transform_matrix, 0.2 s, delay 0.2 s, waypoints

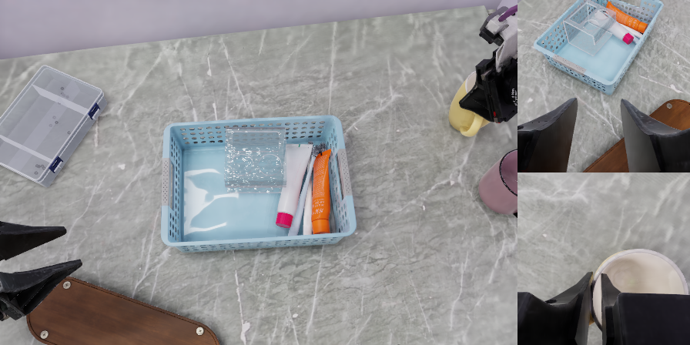R 487 -393 94, 63 38 -68, 52 -86 0, 9. L 285 228 223, 42 -88 -22, -90 -43 0, 44. Camera 134 15 743, 38 -6 -92, -14 -99 0
right matrix: 0.578 0.519 0.630 0.487 0.354 -0.855 0.379 -0.393 0.735 0.005 -0.678 0.094; gripper: 0.009
left matrix: 0.094 -0.901 0.424 0.285 -0.193 -0.435 -0.880 0.228 0.977 0.000 -0.215 0.223; gripper: 0.044

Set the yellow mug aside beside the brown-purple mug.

right matrix: 0.578 0.521 0.628 0.488 0.354 -0.854 0.382 -0.393 0.735 0.001 -0.678 0.094; gripper: 0.028
left matrix: 0.094 -0.901 0.423 0.286 -0.190 -0.433 -0.881 0.227 0.977 0.002 -0.212 0.224; gripper: 0.045
